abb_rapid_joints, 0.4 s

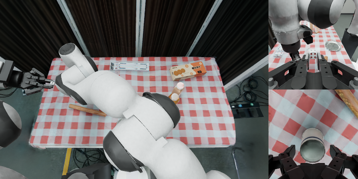R joints 39 46 1 -81 -1 127 145, 558 219 83, 0 -1 -100, -50 86 0, 75. L joints -7 23 48 -113 -57 71 104, 469 352 268, 0 -91 -42, -100 0 0, 16. Camera 167 -45 893, 39 -1 -92, -2 -100 0
T_ROB_R: MoveAbsJ [39.0,46.4,1.0,-80.8,-1.1,126.8,145.5], vmax, fine, tool0;
T_ROB_R: g_MoveTo 74.8;
T_ROB_L: MoveAbsJ [-7.3,23.3,48.2,-112.5,-57.5,71.1,103.8], vmax, fine, tool0;
T_ROB_L: g_MoveTo 16.1;

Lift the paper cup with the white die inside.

T_ROB_R: MoveAbsJ [39.0,47.0,0.9,-80.6,-1.1,127.2,145.5], vmax, fine, tool0;
T_ROB_R: g_MoveTo 55.9;
T_ROB_L: g_MoveTo 0.4;
